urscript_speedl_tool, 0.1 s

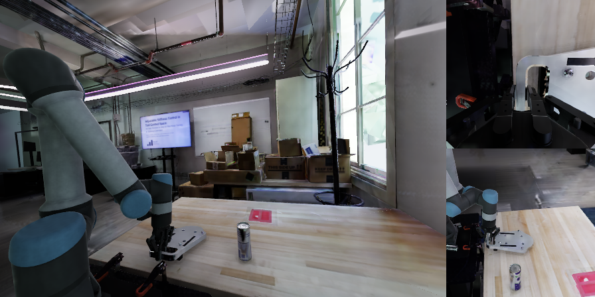R -265 413 578, -4 99 -14, 31 15 94, 18. Camera 473, 0 4 100, 100 6 0

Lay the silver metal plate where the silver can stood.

speedl(in_tool([0.001, -0.005, 0.014, -0.03, 0.01, -0.03]), a=5)
rq_move(255)
